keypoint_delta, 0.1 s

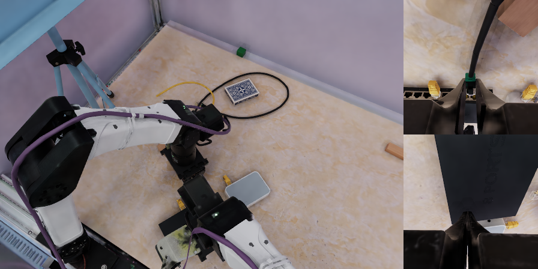R 35 712 143, -13 99 10, -51 -16 85, 0. L -27 732 261, -2 100 -2, 85 3 53, 12. Camera 762, 0 88 48, 100 0 0

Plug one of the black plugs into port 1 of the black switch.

R500515499499499500499499501 L503504501495500495515501507
